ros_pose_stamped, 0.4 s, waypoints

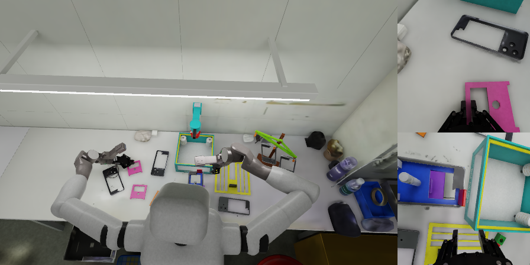R 386 -117 160, 18 29 -94, 97 9 21, 37. L 476 370 15, 26 -67 -70, -93 -36 0, 8. Camera -126 -46 1235, 57 1 -82, 3 -100 1
right_pose: {position: {x: 0.3865, y: -0.1172, z: 0.1602}, orientation: {x: -0.652, y: -0.738, z: -0.169, w: 0.029}}
right_gripper: {position: 0.0369}
left_pose: {position: {x: 0.4761, y: 0.3702, z: 0.0145}, orientation: {x: 0.760, y: -0.521, z: 0.320, w: 0.220}}
left_gripper: {position: 0.0083}

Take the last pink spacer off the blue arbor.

right_pose: {position: {x: 0.3664, y: -0.0186, z: 0.1653}, orientation: {x: -0.689, y: -0.676, z: -0.188, w: 0.180}}
right_gripper: {position: 0.0373}
left_pose: {position: {x: 0.4758, y: 0.3703, z: 0.0143}, orientation: {x: 0.760, y: -0.521, z: 0.319, w: 0.220}}
left_gripper: {position: 0.0000}
